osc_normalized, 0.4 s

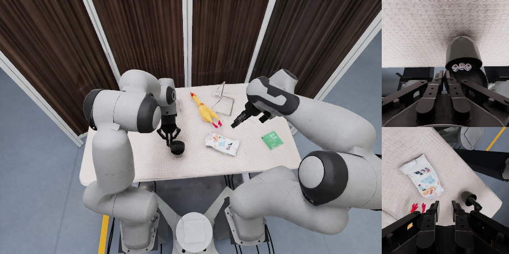R 349 -232 242, -8 48 -87, -60 68 43, 22. L 341 96 99, -72 1 -69, -1 -100 -1, 4. Camera -192 21 1113, 52 -4 -85, -7 -100 0

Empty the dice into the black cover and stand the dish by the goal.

[0.000, 0.000, 0.000, 0.000, 0.000, 0.000, 0.49, 0.038, -0.001, -0.030, -0.006, 0.308, 0.005, 0.99]
